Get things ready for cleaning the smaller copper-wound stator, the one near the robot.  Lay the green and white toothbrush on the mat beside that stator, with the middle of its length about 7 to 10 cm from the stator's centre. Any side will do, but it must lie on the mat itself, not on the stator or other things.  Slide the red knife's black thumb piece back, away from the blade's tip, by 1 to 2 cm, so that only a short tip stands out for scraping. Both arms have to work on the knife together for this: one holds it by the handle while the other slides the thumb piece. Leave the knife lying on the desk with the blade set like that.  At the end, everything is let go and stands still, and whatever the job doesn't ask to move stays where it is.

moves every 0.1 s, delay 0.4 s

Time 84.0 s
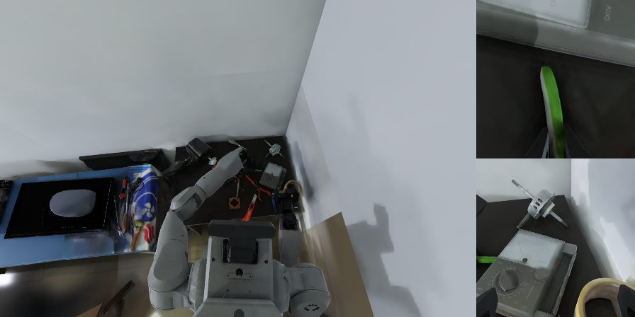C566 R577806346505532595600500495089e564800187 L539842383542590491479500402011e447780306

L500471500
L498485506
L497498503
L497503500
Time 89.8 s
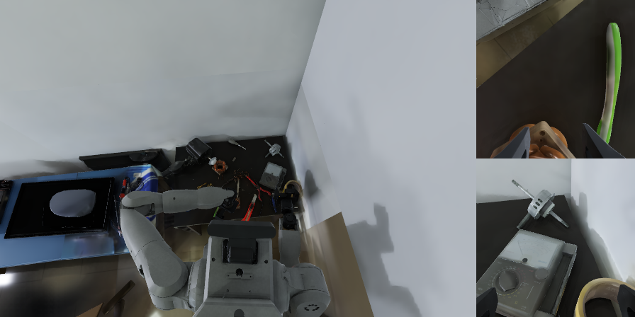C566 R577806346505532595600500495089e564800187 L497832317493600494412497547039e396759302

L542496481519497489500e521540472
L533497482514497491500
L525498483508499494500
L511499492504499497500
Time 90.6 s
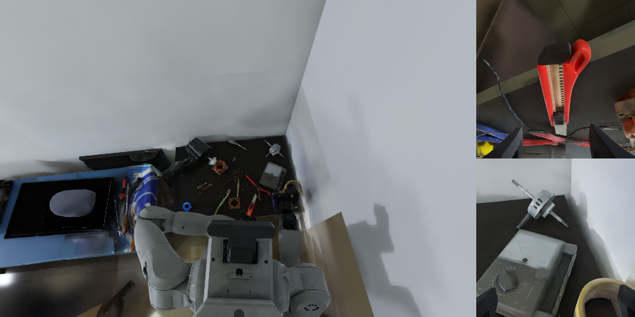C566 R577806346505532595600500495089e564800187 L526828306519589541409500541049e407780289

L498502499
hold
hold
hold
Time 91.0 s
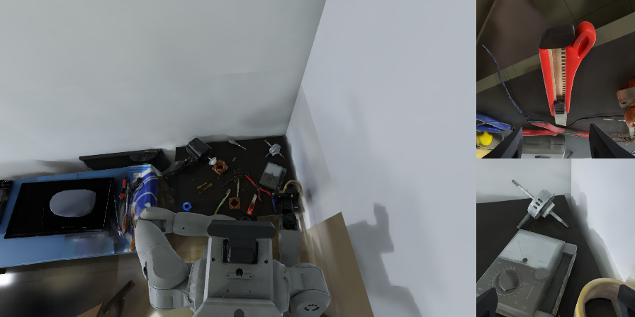C566 R577806346505532595600500495089e564800187 L527827308519588544408500540049e408781288

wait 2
L499511501
L498522502499499500500
L498527502
L499526501e501512482
L501522501e502513480
L502522498
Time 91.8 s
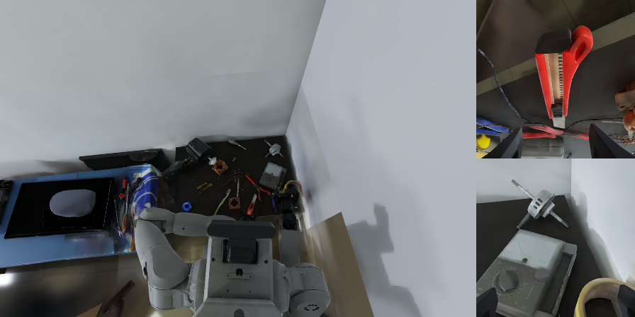C566 R577806346505532595600500495089e564800187 L526829308519588544408500540049e407781287

L502519494
L502511500
L500500500500500500500
L500500500
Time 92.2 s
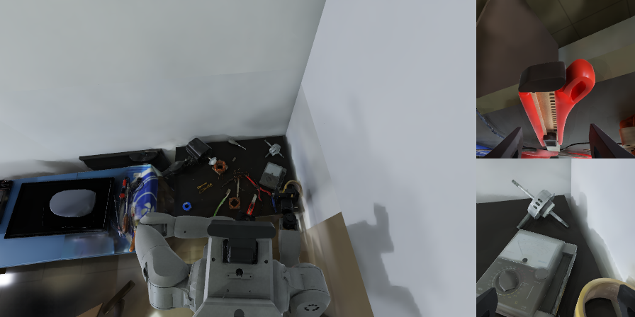C566 R577806346505532595600500495089e564800187 L525839310518588544408500538049e407785282

L501496501
L502495501
L501496501
L501498499
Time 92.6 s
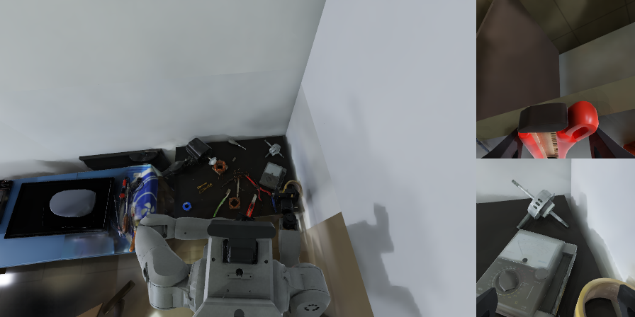C566 R577806346505532595600500495089e564800187 L525842308517589543408499539049e407785281

hold
hold
hold
L503500501
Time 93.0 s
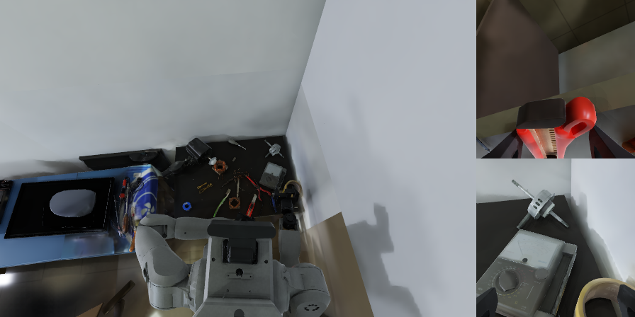C566 R577806346505532595600500495089e564800187 L525842308517589543408499539049e407785280

L506500502501501499500
L506502502
L504504501e502506492
L503504501e501506490
L502506499
L502508495
L502507497
L500500500
L500500500500500500500
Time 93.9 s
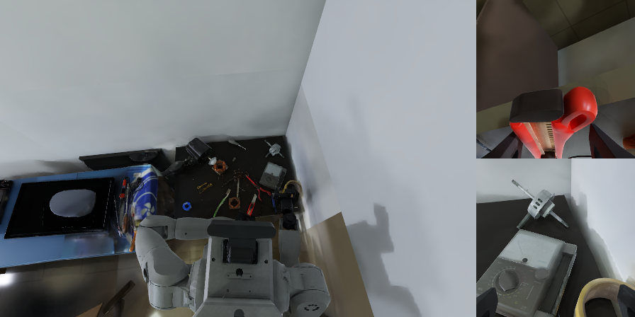C566 R577806346505532595600500495089e564800187 L525842310517588544408499539049e408786279

hold
L502501499
L501500499
hold
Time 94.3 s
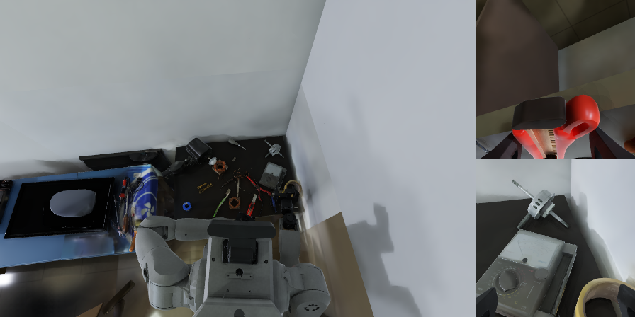C566 R577806346505532595600500495089e564800187 L525842310517588545408498539050e408787279

L501500500500500500460
L501500500500500500460
L500500499500500500465
L501500499500500500468
L501500499500500500468
L500500500500500500468
hold
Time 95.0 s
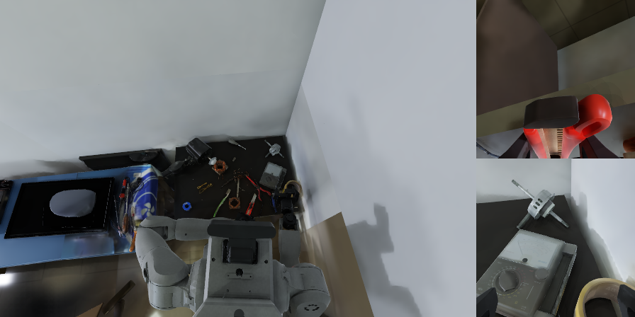C566 R577806346505532595600500495089e564800187 L525842310517588545408498539034e408787279

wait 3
R489506492497496501460 L498491500500503500490
R478513485495492503460 L497482500500505500490
R464522474491487504460 L489481500499514499490
R459528468489484504472 L480483507500520499490
R456529465488483505488 L470494512502521501490e460469502
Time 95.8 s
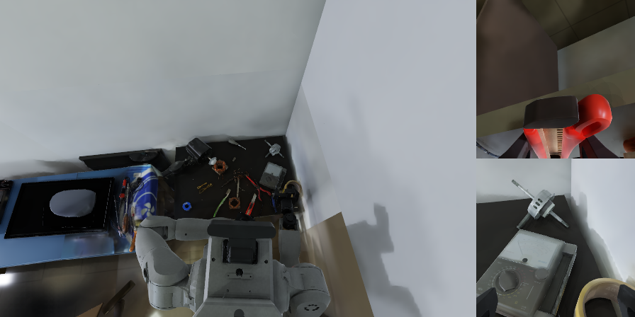C566 R577806345504532594600500495082e565800186 L525842310517588545408498539034e407786279

R457528465488483505500 L469501513503520502490e464472498
R456527466488483505494 L478508507501515501490
R456526466489483505494 L483513502500511502490
R462525470490485504483 L492509506501506501490
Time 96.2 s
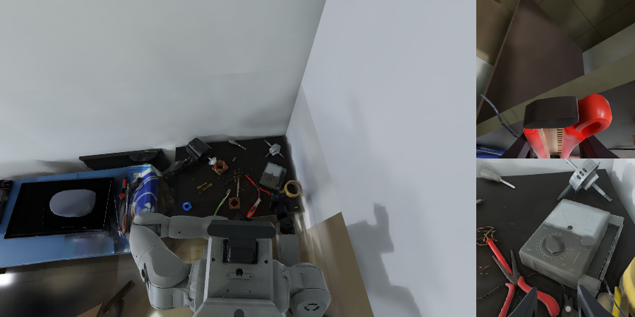C566 R562814337485542589599507513028e569797180 L523837307529589536420502560034e400780281

R467525472490486503487 L497505507
R476519480493490502486 L498503506e500505492
R483512486495493502495 L499502504e500506491
R492506493497497501500 L499502502
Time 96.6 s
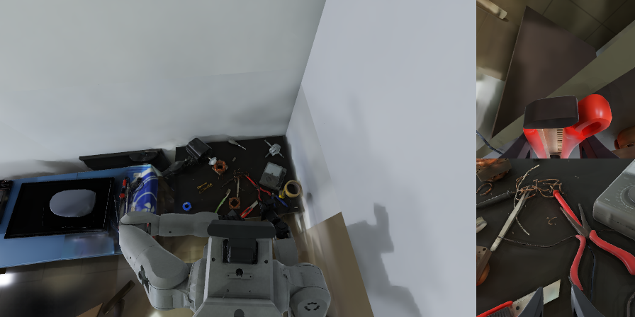C566 R544823325461552576592518534017e576794175 L515841308534589529433501575034e390772281

R497503497 L499502497
hold
hold
R497502502
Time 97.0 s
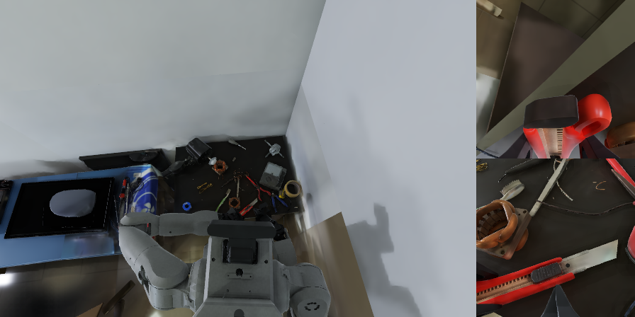C566 R535829318451557566587524544000e581793175 L515842311535588531434499575034e390773280

R496503504
R496503504
R496503505
R496503505
R495502506
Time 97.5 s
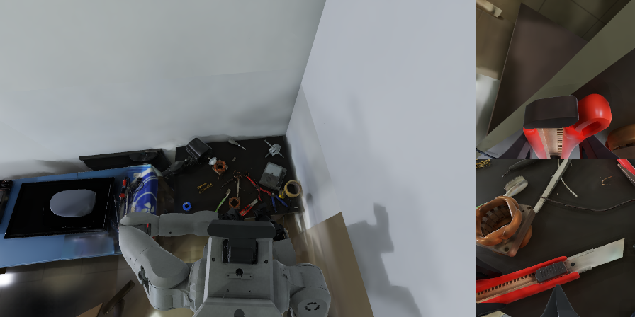C566 R533831317450558564586526544000e581793175 L515842311534588532434499575034e390773280

R496502506
R496503506
R496503505
R496503505
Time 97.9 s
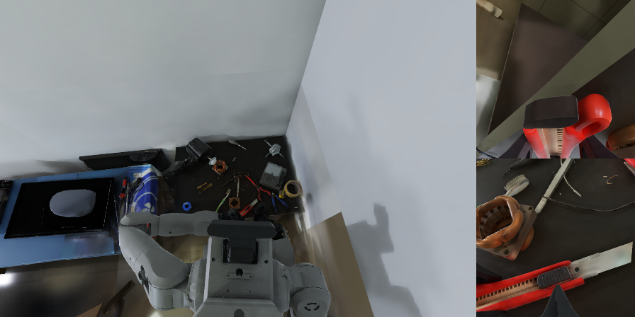C566 R532832318449558564586526544000e580794177 L515842311534588531434499575034e390773280

R496502506
R496502505e502503506
R496503505e503503506
R496504505
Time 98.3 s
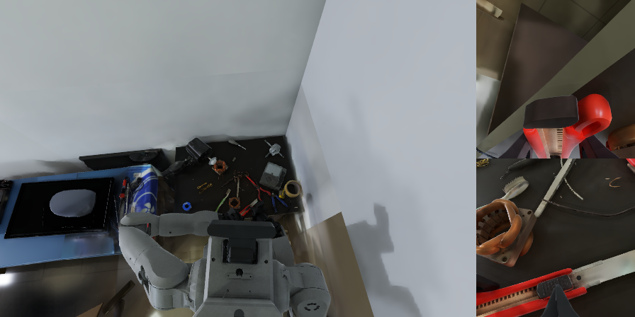C566 R530833320449558564586526544000e579795179 L515842311534588531434499575034e390773280

R498504504
R500504503
R499505502
R499506501
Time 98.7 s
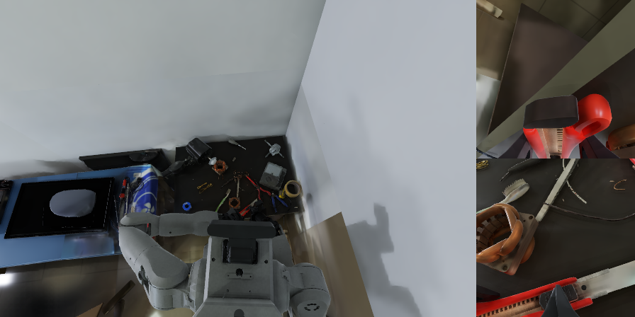C566 R528834321449558564586526544000e579796180 L515842311534588531434499575034e390773280

R500507501
R500506501
R500508501
R500500500
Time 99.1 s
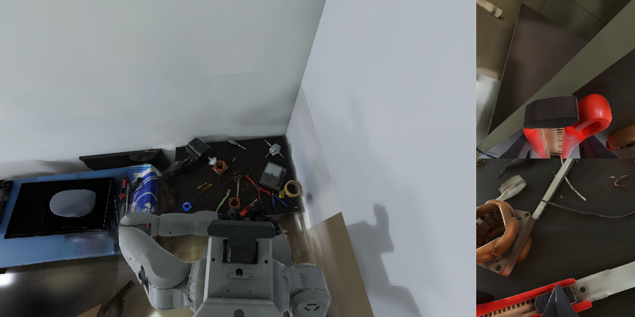C566 R528836322450558564586526544000e579797181 L515842311534588531434499575034e390773280

R500500500500500500500
hold
hold
R500504500
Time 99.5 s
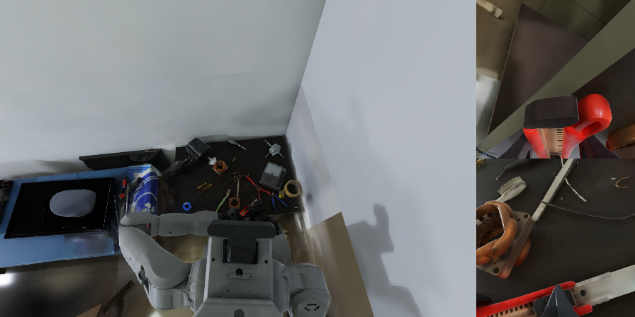C566 R528837323449557565586526545000e579797182 L515842311534588531434499575034e390773280

R500507500
R497507497500499500500
R495506493499498499500
R494506491499497499500
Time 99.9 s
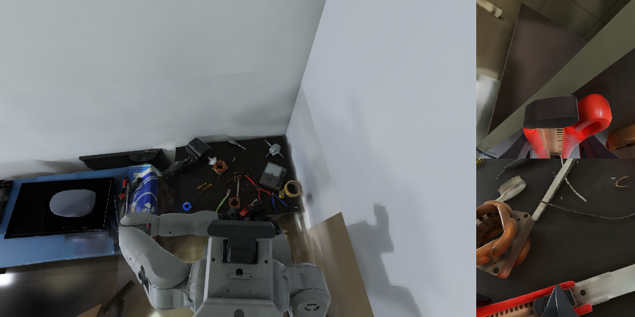C566 R528837323449557565586526544000e579797182 L515842311534588531434499575034e390773280

R493505491498496500500
R494505492498497500500
R494505491498497500500
R493505490498497500500
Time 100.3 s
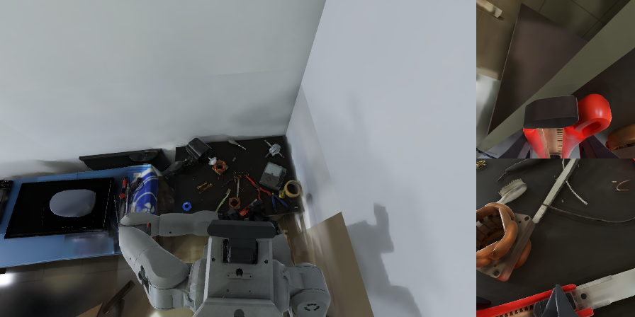C566 R527837323449555566585525545000e579797182 L515842311534588531434499575034e390773280

R493505490498497500500
R495505492
R497505494
R498505494
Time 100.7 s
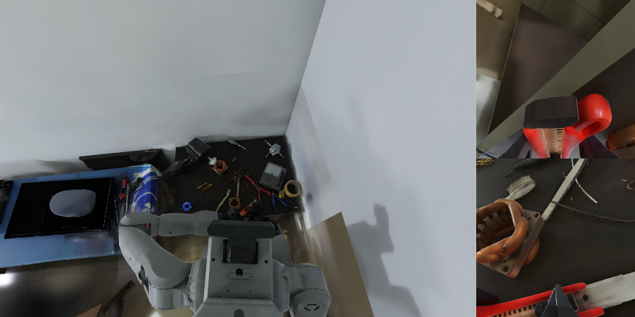C566 R525837322447555564584525548000e580797182 L515842311534588531434499575034e390773280

R498505494
R499505495
R499504496
R500504498
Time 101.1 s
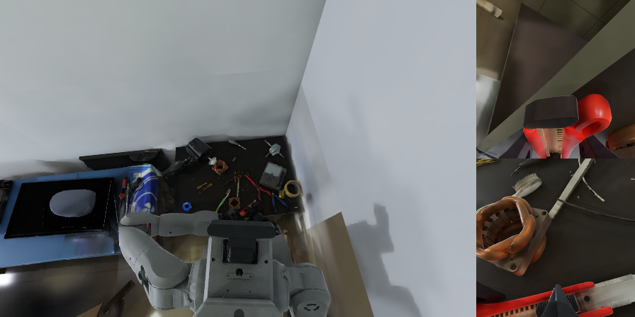C566 R524837321446555563583526549000e581797182 L515842311534588531434499575034e390773280

R501504498
R501504498
R503493500
R504482501
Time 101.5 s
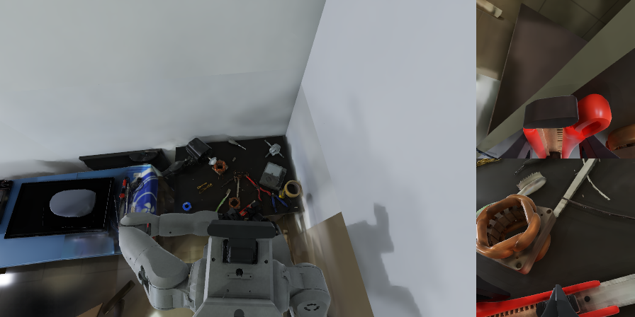C566 R524837320445555563583526550000e581796181 L515842311534588531434499575034e390773280

R506479504 L500500500500500500516
R506478509 L500500500500500500516
R511474508503500500515 L500486498500500500514
R515469505503500500515 L500472497
R520462502503501500540 L499459501
R521461499502501500532 L496456507
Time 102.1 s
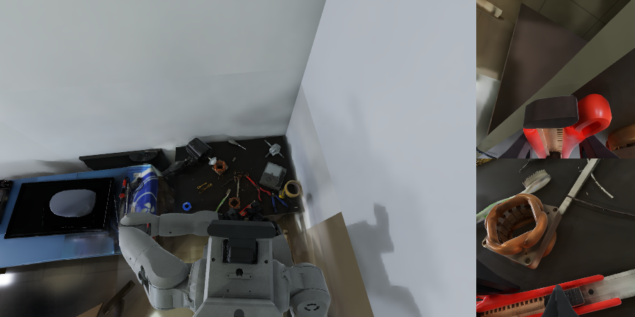C566 R524834319445558560582527550000e582796181 L515842311534588531434499575039e390773280

R512474498502500501519 L486463527499499502500
R505487501e511497501 L479470544498499504500
R502496503e509499503 L470484567497498507492e492461536
R501496504 L467493580496497508492e496456541
